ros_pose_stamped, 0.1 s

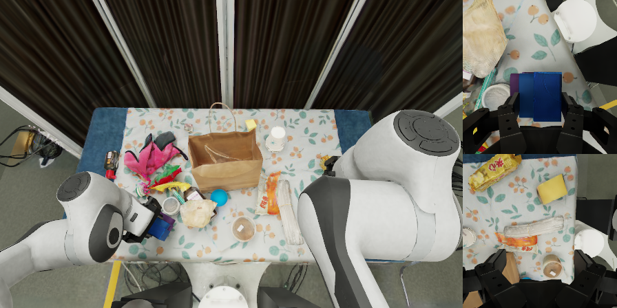R 337 -249 322, 0 1 -100, -100 1 0, 85. L 282 216 117, -9 -19 -98, -91 42 0, 49. Camera 189 -44 900, 40 4 -92, 5 -100 -2
right_pose: {position: {x: 0.3373, y: -0.2495, z: 0.3218}, orientation: {x: -0.703, y: 0.711, z: 0.002, w: 0.005}}
right_gripper: {position: 0.0849}
left_pose: {position: {x: 0.2822, y: 0.2164, z: 0.1172}, orientation: {x: 0.535, y: -0.838, z: 0.056, w: 0.090}}
left_gripper: {position: 0.0495}

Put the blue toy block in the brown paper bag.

left_pose: {position: {x: 0.2885, y: 0.2060, z: 0.1489}, orientation: {x: 0.578, y: -0.810, z: 0.053, w: 0.080}}
left_gripper: {position: 0.0094}
